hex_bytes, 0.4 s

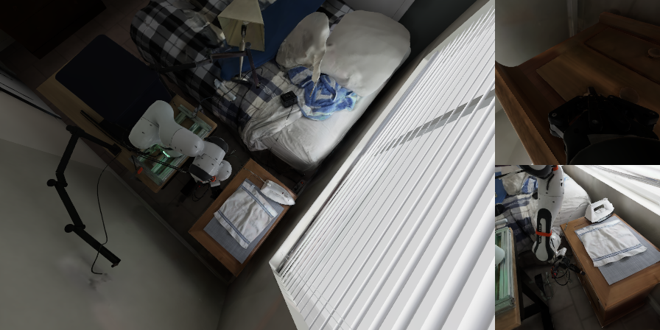R -219 1489 77, 13 57 -81, 47 68 56, 0. Camera 1624, 0 97 24, 100 0 0

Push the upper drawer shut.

79880D86C7F6790804FFF
